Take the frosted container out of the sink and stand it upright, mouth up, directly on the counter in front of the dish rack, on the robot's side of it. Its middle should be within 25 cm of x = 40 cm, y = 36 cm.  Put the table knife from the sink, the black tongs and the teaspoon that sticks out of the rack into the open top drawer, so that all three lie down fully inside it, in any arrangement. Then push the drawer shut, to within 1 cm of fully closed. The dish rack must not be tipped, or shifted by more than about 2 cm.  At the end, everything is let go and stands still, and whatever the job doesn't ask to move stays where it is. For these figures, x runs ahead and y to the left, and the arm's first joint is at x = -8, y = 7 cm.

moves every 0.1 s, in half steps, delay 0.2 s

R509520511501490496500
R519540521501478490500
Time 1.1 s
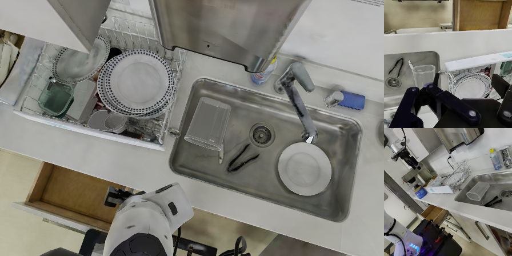C578 R467664244482597517408478532089e446600117

R539578541501458480500
R553608558504442471500
R561630571503430469495
R561640576503424466495
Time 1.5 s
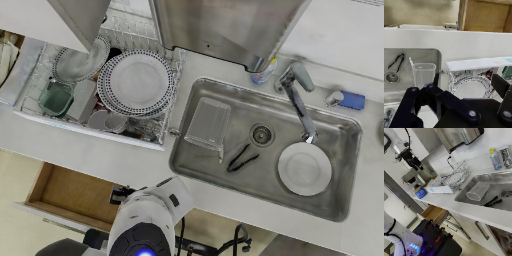C578 R471670247486598515404483521089e447599121

R564644579503422466494
R564642579504420464500
R564644576507422464500
R564644573510426464500
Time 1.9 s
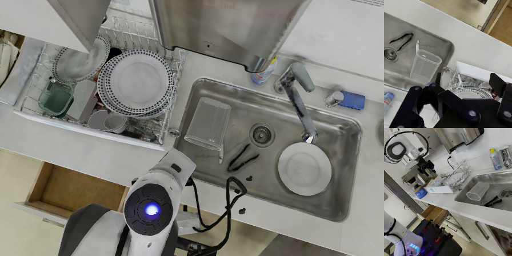C578 R480691257498599514401500485083e451596135

R560648568513430464500
R559652567517432465500
R557656562520434464500
R558660561520436464500
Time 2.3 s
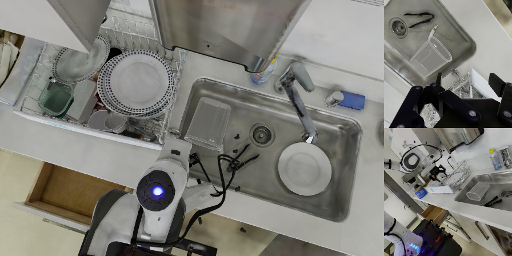C578 R490713268511597521415520452082e456596153

R558660561520440464500
R561660563520442467500
R556652570519446469500
R553646577516452472500
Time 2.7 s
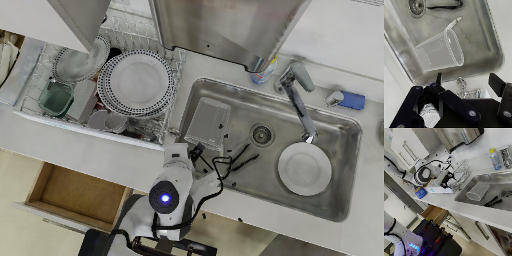C578 R498736276518592536438539432082e461603175

R545634586514460475500
R539624592511466478500
R532604588510472482500
R529588583510476485500
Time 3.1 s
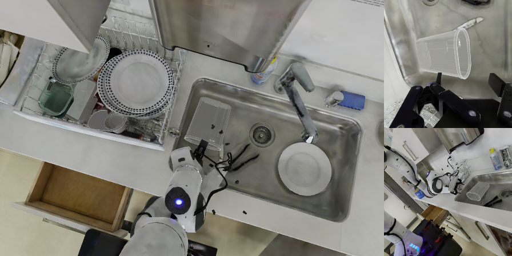C578 R505757283520586547458550424082e467618198

R523564568509482487500
R521546555506486490500
R517524538507490492500
R512508526505492494500
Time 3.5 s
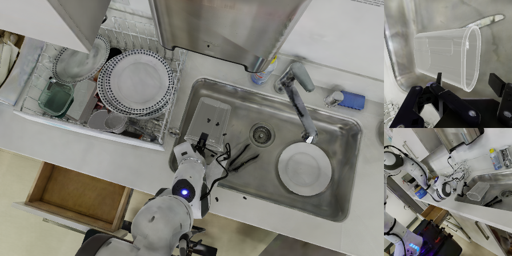C578 R508771292520584551469555422082e469633210

R510498516504494495500
R508494509504494495500
R506492508503496497500
R506492505503496497500
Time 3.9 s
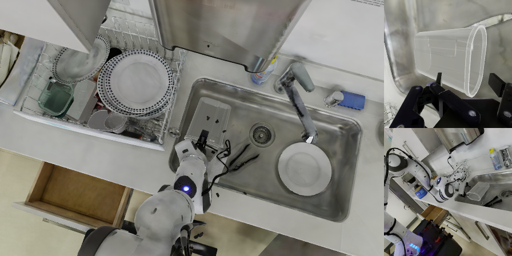C578 R509774295520583552471556422082e469637213

R505496504
R503498503
hold
hold
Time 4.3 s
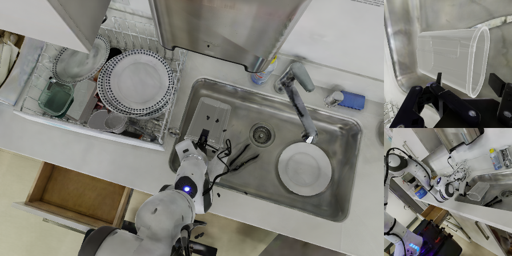C578 R510773296520582553473557423082e469637213

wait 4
R502508507
R504516511
R507532522
R512546532
R514550536
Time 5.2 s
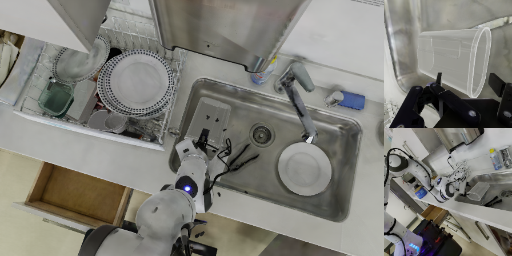C578 R510774297520582554474558423082e470639213

R513552537
R509544532
R508536525
R506524518
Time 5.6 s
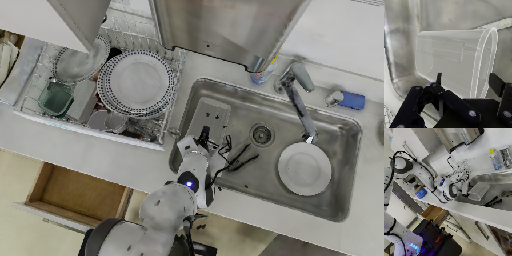C578 R512780301521581554476558422082e471645216

R504514511499504504500
R502506507499506504479
R499504504497506503479
R499504502496506505462
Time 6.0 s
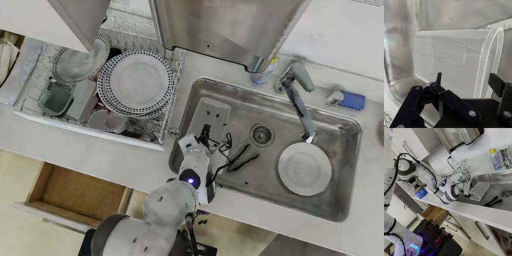C578 R513783303521581555476559423080e472649218

R497504500496506505473e514494493
R497504500499506504462
R501500498499504502473
R503496497498500499462
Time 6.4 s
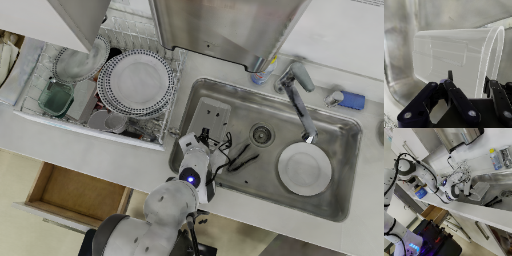C578 R512784304520581554475558423043e472649218

R501500493497500500464
R499506489496500499465
R498508487494500500465
R498508487494500500466
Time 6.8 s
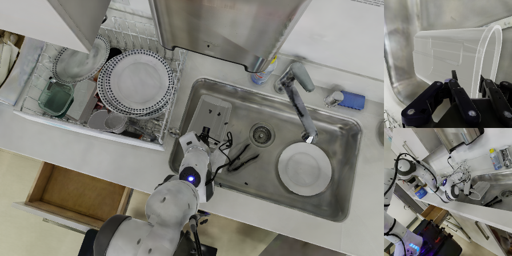C578 R513783305521581555473559424035e473649217

R498508487
R498508487
R498508487
R498510487
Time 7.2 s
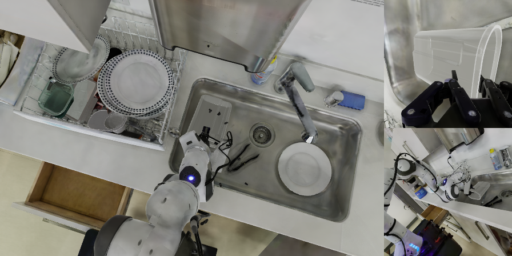C578 R513782305521581555474558423035e473649217

R498510487
R498510490
R498510490
R497510492
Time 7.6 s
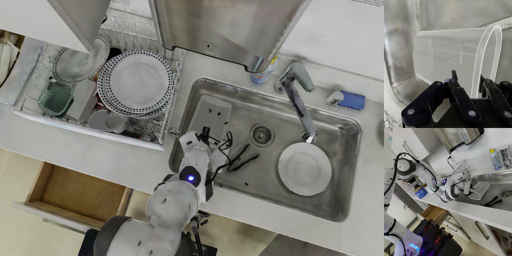C578 R513782305521581554474558423035e473648217

R498510493
R498510493
R502496501
R503480508
R509454526
R516428543
R525408563
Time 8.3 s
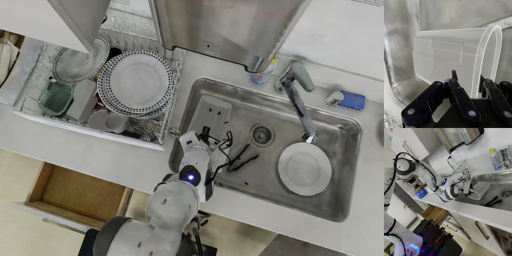C578 R513782305521582554473557423035e474647216

R530392581507498498467
R536392597508498497469
R538396606510498498473
R540406613510496498478
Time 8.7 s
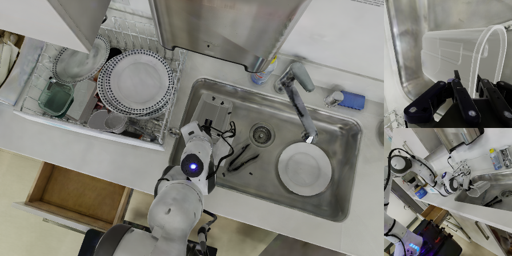C578 R515772310520584550472554421025e477641212

R543412619511496496481
R539400592511496496485
R532388564510498498489
R520372520504498498495
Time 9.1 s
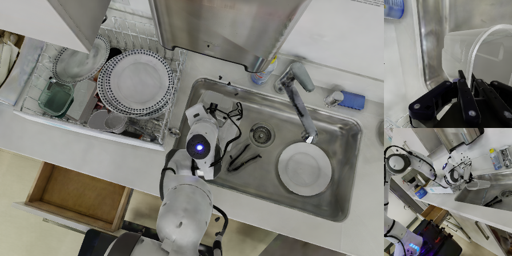C578 R519760323520584550472554421009e482638208

R513348490501498498500
R506330453490498502500
R500322418480498504500
R489330390472498508496
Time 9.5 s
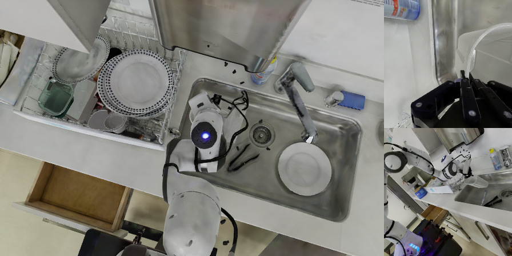C578 R520748324518587546472550418005e485632202

R484340375468498509496
R470366366468500509496
R463388365469500508496
R449416366471502506496
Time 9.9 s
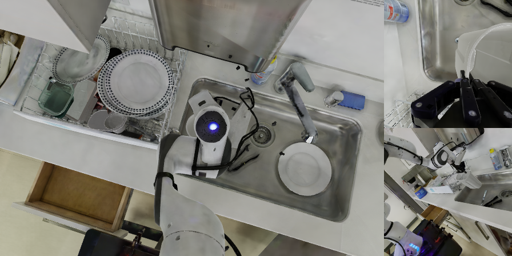C578 R516729307510596527471529409005e483616187

R442434368472502508496
R431446387478504505496
R423450405482504503496
R411454441490504499496
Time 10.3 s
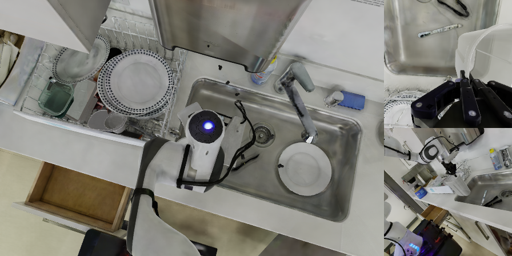C578 R506721285503600506472506404005e474606177

R399456471496506499496
R380458513504506495496
R368460542511510494496
R356462566514512493496
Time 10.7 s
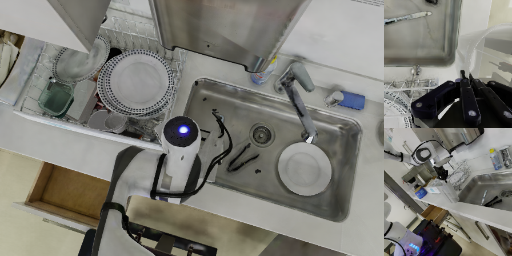C578 R489719268498599488475488404005e465601170

R350464579517512493496
R349466586518514494496
R348466594520514496496
R347468601518514497496
